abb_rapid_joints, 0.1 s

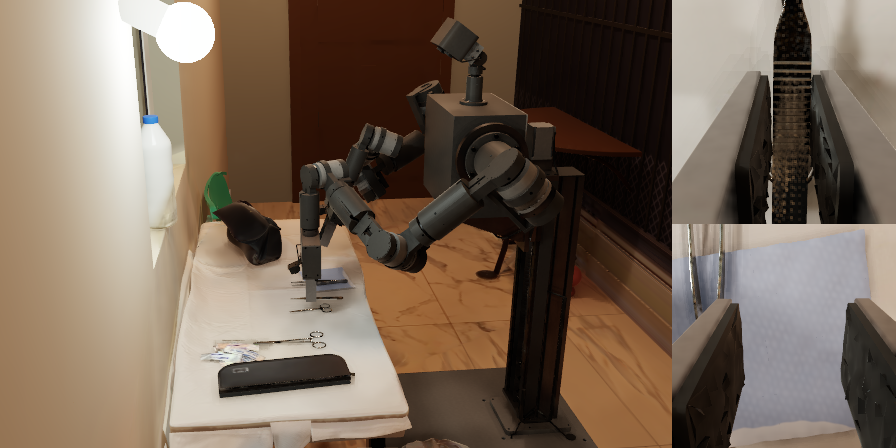R joints 155 -110 21 89 39 -118 -93, 363 -69 115, 36 0 -93, 0 -100 0, 26. L joints -134 -105 148 -76 -32 110 -64, 413 125 45, 0 0 -100, -3 -100 0, 10. Camera 526 1775 833, -10 -93 -34, -99 10 0
T_ROB_R: MoveAbsJ [154.8,-109.7,20.5,89.2,39.1,-117.6,-93.0], vmax, fine, tool0;
T_ROB_R: g_MoveTo 26.2;
T_ROB_L: MoveAbsJ [-134.4,-104.9,147.6,-76.1,-31.7,110.4,-63.9], vmax, fine, tool0;
T_ROB_L: g_MoveTo 10.1;

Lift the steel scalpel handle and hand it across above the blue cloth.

T_ROB_R: MoveAbsJ [154.5,-109.7,20.3,89.2,38.8,-117.2,-92.7], vmax, fine, tool0;
T_ROB_R: g_MoveTo 25.8;
T_ROB_L: MoveAbsJ [-137.5,-108.0,150.2,-72.3,-32.8,107.4,-73.8], vmax, fine, tool0;
T_ROB_L: g_MoveTo 0.0;
